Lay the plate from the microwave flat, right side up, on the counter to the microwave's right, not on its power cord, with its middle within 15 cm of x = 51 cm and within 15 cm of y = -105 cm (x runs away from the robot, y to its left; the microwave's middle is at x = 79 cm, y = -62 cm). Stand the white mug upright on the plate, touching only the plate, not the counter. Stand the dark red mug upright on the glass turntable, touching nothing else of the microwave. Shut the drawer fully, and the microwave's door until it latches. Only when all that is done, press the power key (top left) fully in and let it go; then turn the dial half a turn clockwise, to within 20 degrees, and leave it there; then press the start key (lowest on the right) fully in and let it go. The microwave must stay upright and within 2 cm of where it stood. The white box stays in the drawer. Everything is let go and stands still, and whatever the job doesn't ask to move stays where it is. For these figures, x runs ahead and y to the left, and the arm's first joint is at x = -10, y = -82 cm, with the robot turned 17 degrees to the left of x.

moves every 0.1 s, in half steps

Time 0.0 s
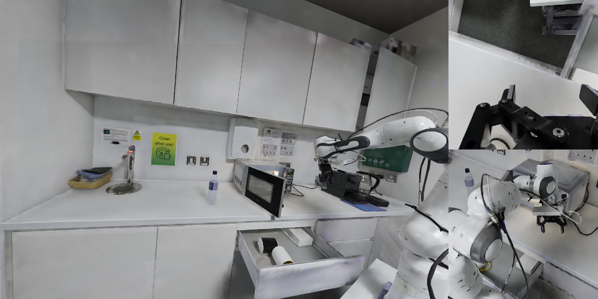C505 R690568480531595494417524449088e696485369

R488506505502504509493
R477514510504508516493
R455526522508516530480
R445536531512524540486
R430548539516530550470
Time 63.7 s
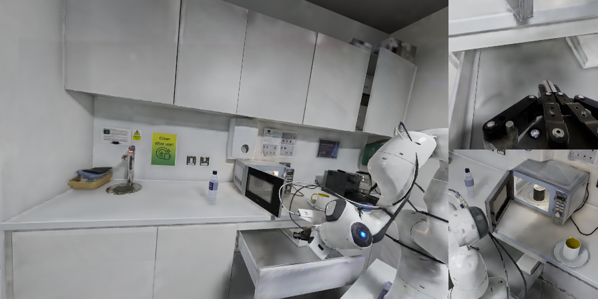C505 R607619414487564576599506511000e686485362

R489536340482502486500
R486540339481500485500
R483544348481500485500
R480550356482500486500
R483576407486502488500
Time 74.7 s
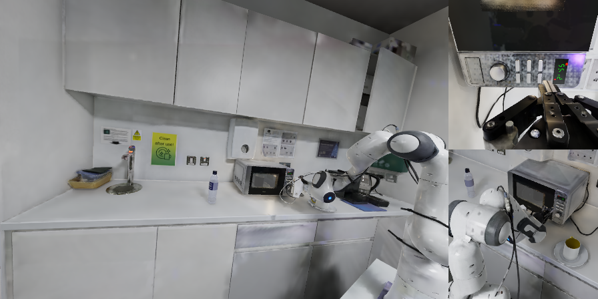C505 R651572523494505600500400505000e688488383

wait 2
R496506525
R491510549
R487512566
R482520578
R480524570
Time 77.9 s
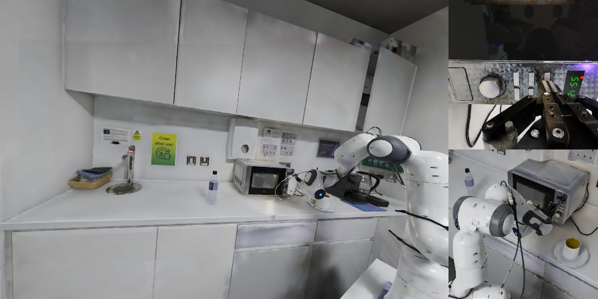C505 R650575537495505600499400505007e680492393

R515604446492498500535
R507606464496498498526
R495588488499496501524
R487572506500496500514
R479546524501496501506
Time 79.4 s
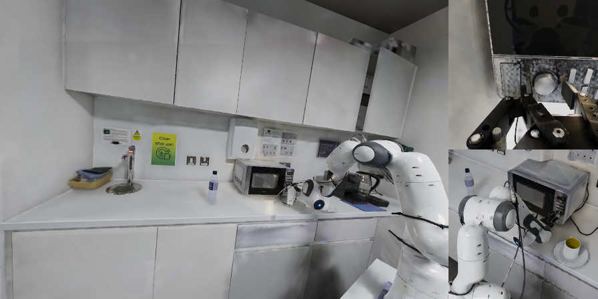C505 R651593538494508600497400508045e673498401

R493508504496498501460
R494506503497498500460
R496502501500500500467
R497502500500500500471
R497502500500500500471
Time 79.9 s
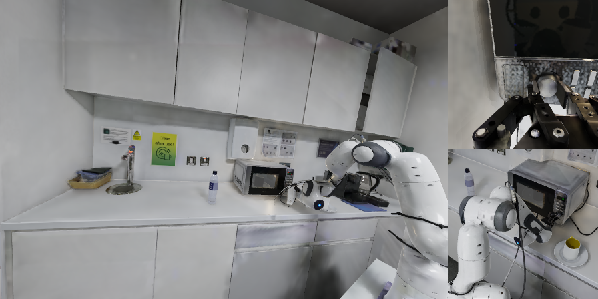C505 R651594538494509599498400509029e672499402

R497502500500500500471
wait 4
R497502500499500511490
R497502500498502521490
R497502500497504544490
R497502500494506562490
R497502500492508580490
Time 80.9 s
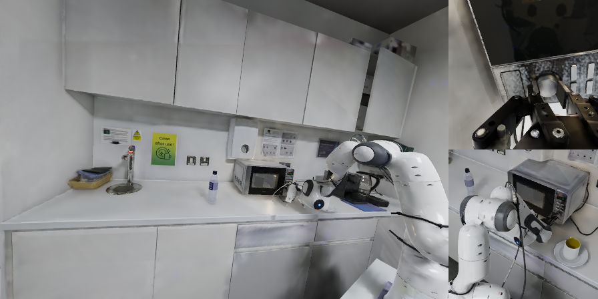C505 R651594538494509599522403510029e673499402

R497502500491510592490
R497502500491510600490
R497502500491510603490
R497502500492512604490
R497502500495512605490
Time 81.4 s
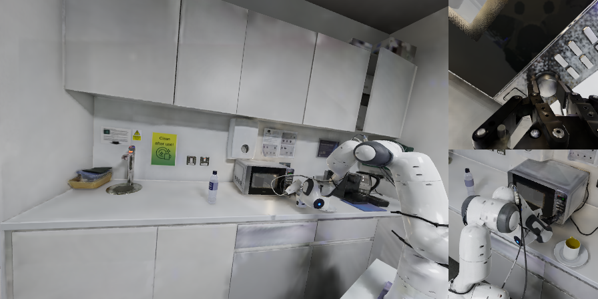C505 R651594539493511599576436512029e676498403

R499502499496512606490
R499502499498512607490
R499502499499512606490
R497502497501512608490
R497502497502512606490
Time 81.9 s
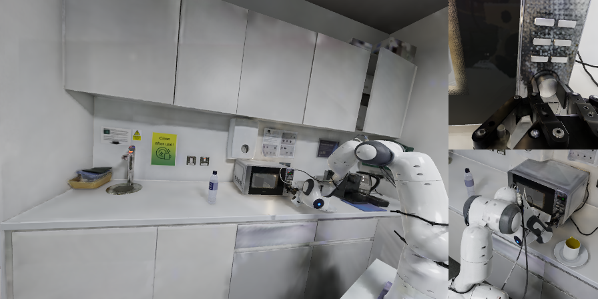C505 R651594539493510599600499507030e678498403

R497502497503512608490
R497500497503510608490
R499500499505510606490
R499502499503510608490
R499502499503510608490
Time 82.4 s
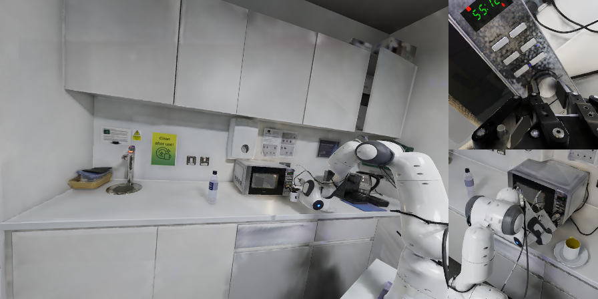C505 R651594539493507600577564501030e679498405

R499502499502510606490
R499502499502510606490
R499502499501508599490
R499502499501508594490
R499502499501508578490e491504502
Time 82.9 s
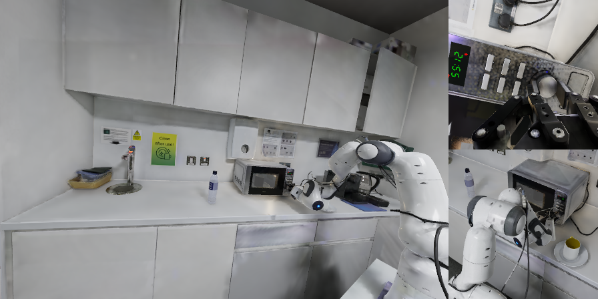C505 R651595539494506600523597496030e681498405

R499502499503506565490e489504502
R499502499504506545490
R499502499503506530490
R499502499504504516490
R499502499505504509490
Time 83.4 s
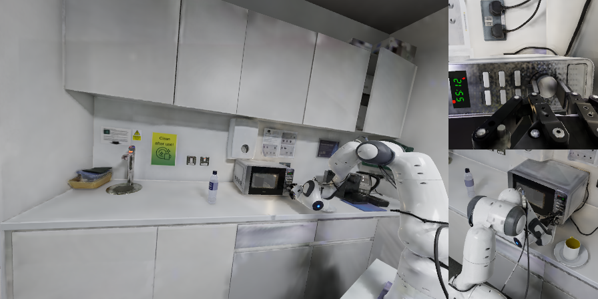C505 R651595539494506600498600494029e681498405

R499502499504504504490
R499502499504504502490
R499502499506504500490
hold
hold
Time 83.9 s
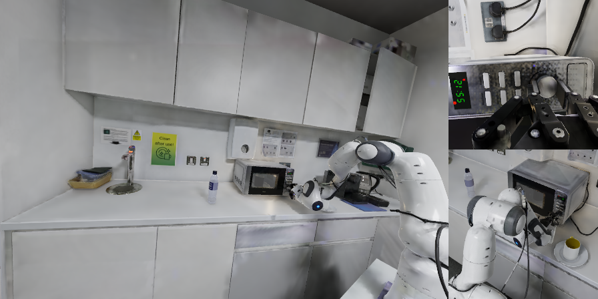C505 R651595539495505600496600495029e680499405

hold
hold
hold
R499502499503502500517
R499502499503502500517
R499502499503502500517
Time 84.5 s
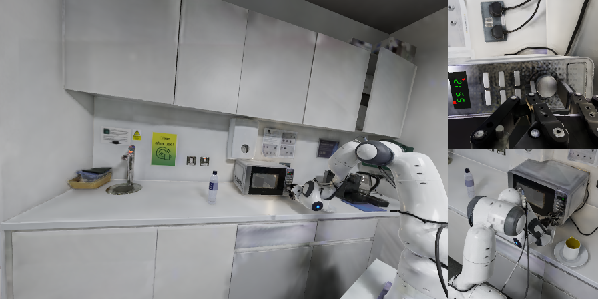C505 R650595539494505600496600495040e680499406

R500500497503502500510
R503498497
R506496497
R506494497
R506496497
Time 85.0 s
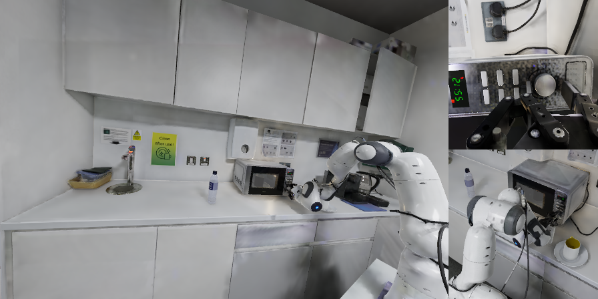C505 R650595539495504600496600496046e679499406

R504496496
R502496496
R502498496
R502498496
R508494473
R512490451
R522470450499500496473
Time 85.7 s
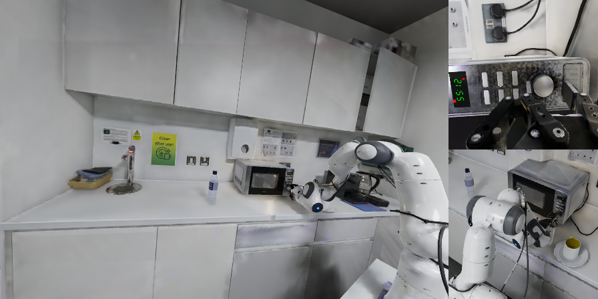C505 R651595537496504600496600496044e680498405

R530448456499500496473
R532436479497500494460
R530438497496498493467
R518462508495498491477
R506484516495496491487
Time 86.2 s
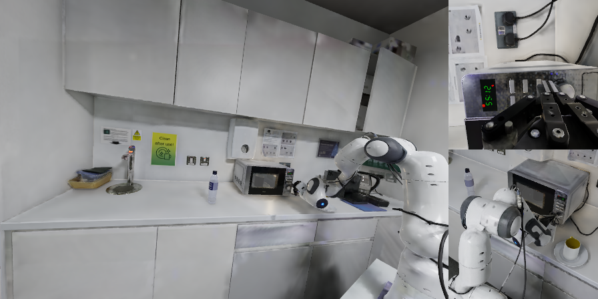C505 R656586535497503600497600497001e683494398

R498500521493496493500
R493506528495496494500
R492508529495496494500
R493512531495496494500
R496514528493496493500
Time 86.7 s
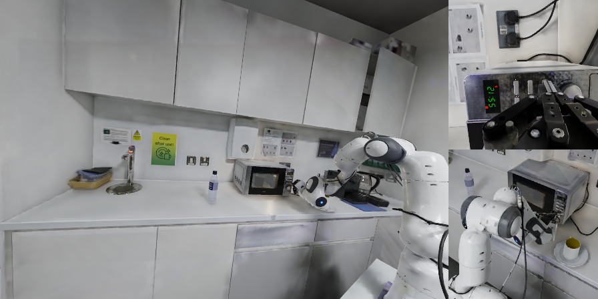C505 R656584537497502600497600497000e683494399

R496514528493496493500
R496514525495496494500
R496512525495496494500
R494512527495496494500
R494512527495496494500
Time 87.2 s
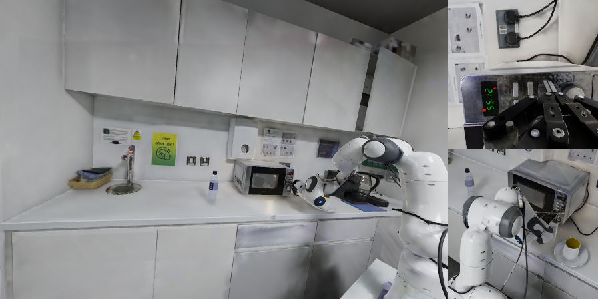C505 R655585539497502600497600498000e682495400

R496512528495496494500
R496514528495496494500
R496514525493496493500
R495514521493496493500
R496514520493496493500
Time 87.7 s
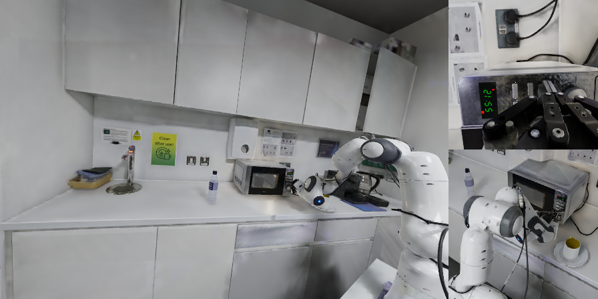C505 R655585540497502600498600498000e682496401

R496512520495496494500
R496512520495496494500
R496512520495496494500
R496510520496496496500
R496510520496496496500
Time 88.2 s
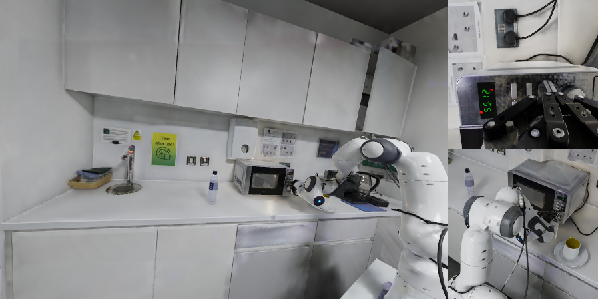C505 R655585540497503600498600497000e682496401

R496508520496496496500
R501506499496496496500
R504504478496496496500
R509500457496496496516
R513494440497496497516
R515482427497496497540
R515474421500496497533
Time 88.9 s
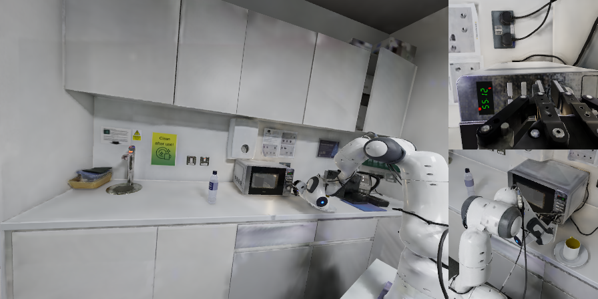C505 R657586535497506600499600494019e683494398

R514468420500496497540
R511468420501496499540
R506470430503496497540
R504474439503496497540
R501480456503496497538
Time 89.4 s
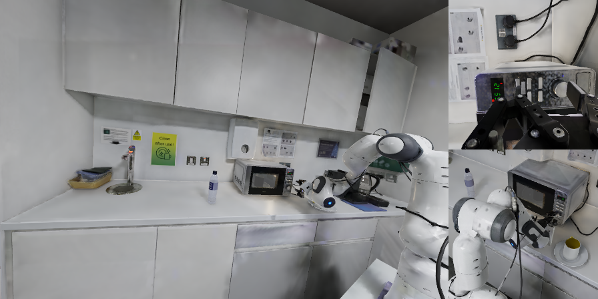C505 R659583526497506600498600494064e686490389

R499484469503498497529
R495488477503498497519
R495490483503498497510
R495490486
R495490486
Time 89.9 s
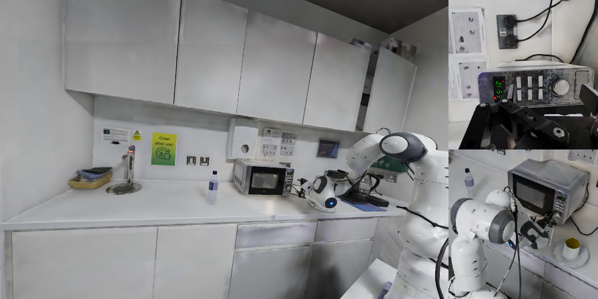C505 R659583524496506600499600494088e687489387

R496490487
R499492490
R503494494
R503498497
hold
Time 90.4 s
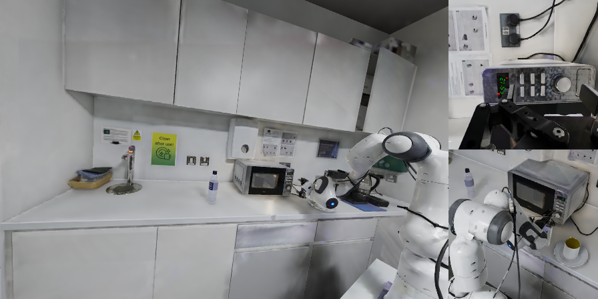C505 R659581522496505600500600495088e688488386

hold
R501502504
R501502504
R501502504
R498502504
R498502504
R498502504
R498502504
R498502504
R498502504
R498502504
R498502504
R498502504
R498502504
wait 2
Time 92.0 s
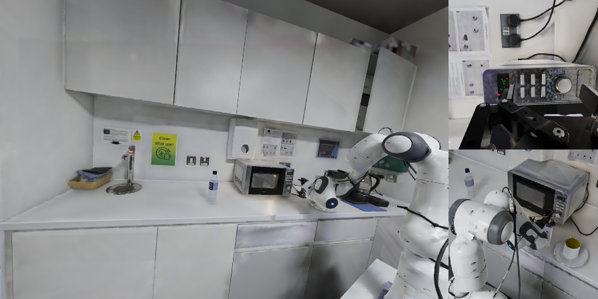C505 R659581522496505600500600495088e688488386

hold
hold
hold
hold
hold
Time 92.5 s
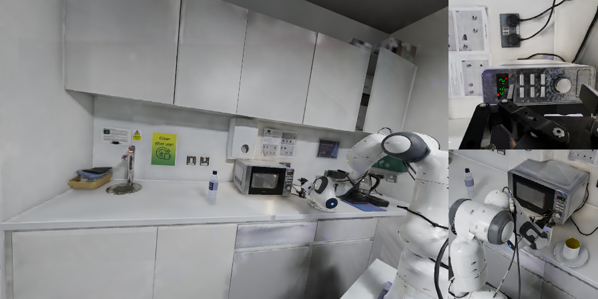C505 R659582523496505600500600495088e687489386

hold
hold
hold
hold
hold
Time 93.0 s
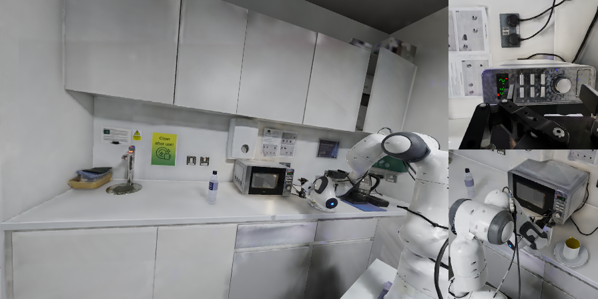C505 R659582523496505600500600495088e687489386

hold
hold
hold
hold
hold
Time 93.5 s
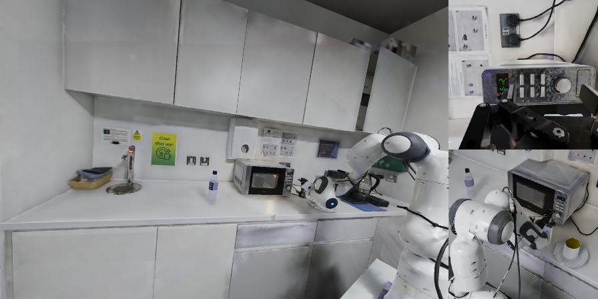C505 R659582523496505600500600495088e687489386

done
